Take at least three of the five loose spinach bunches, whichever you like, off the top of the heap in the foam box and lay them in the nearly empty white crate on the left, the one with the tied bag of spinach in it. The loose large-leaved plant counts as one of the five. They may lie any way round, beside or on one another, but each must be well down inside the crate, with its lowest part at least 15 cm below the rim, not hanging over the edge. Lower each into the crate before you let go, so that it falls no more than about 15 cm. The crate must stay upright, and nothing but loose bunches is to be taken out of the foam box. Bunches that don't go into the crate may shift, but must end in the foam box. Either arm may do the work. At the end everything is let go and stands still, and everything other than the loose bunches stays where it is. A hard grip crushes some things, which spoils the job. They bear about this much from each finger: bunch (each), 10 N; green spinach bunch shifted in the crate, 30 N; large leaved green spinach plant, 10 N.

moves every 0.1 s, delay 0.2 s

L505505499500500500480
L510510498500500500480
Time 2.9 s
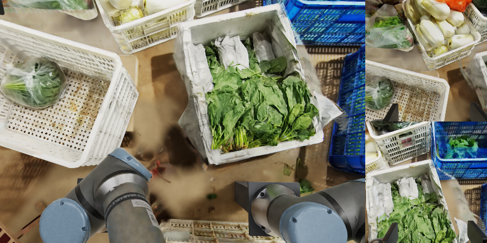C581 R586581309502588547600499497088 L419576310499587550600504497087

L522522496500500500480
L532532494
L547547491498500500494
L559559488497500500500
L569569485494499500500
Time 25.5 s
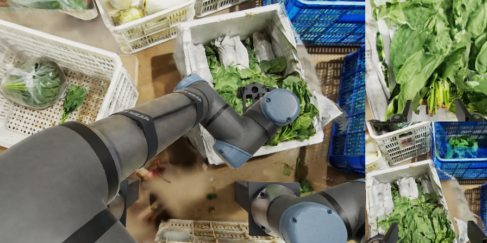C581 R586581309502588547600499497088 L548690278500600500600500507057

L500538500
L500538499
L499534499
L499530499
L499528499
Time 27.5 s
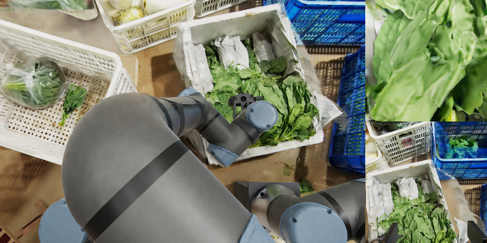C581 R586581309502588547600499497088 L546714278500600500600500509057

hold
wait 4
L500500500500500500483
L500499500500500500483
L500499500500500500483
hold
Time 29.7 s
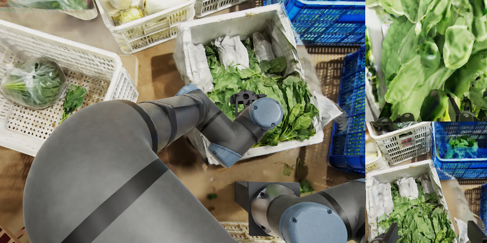C581 R586581309502588547600499497088 L546703278500600500600500509040

L500482500
L501490500
L501495501
L501497501
L501498501
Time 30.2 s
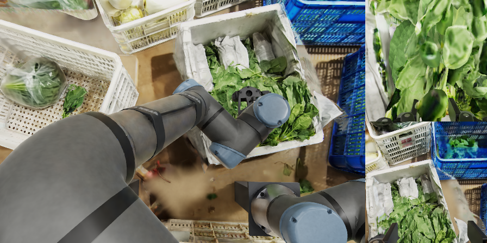C581 R586581309502588547600499497088 L546697278500600500600500509040

hold
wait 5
L499495500
L499489500
L493477500
L487466501
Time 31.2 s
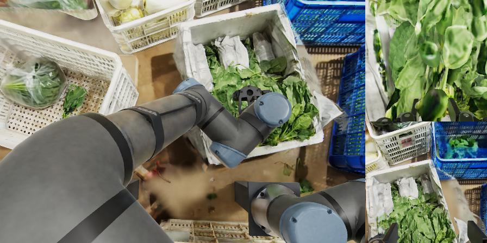C581 R586581309502588547600499497088 L546696278500600500600500509040

L470459503
L454456504
L433456507500501500500
L418457509500502500500
L406458510500504500500
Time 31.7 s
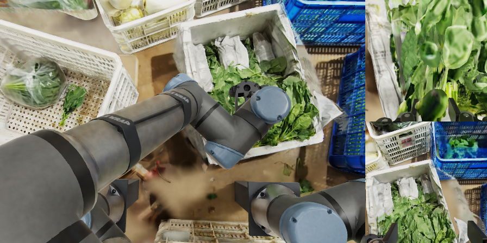C581 R586581309502588547600499497088 L538685279500600500600500509040

L399459510500506500500
L396459509500508501500
L394460509500509501500
L394460509500510501500
L393460509500511500500
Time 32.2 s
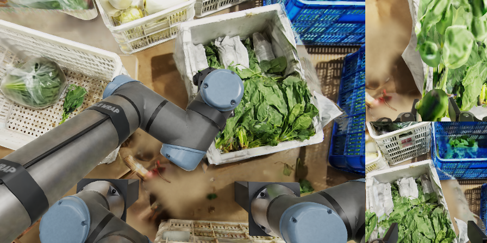C581 R586581309502588547600499497088 L513673283501600500600499505040

L393461509500512500500
L393462509500512500500
L393466509500513500500
L392468509499513500500
L391474509499513500500
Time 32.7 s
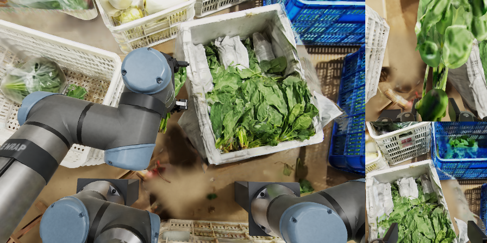C581 R586581309502588547600499497088 L477659288500600500600500492040

L389478509499512500500
L388485509500511500500
L387490509500511500500
L387494510500509500500
L386497510500508500500
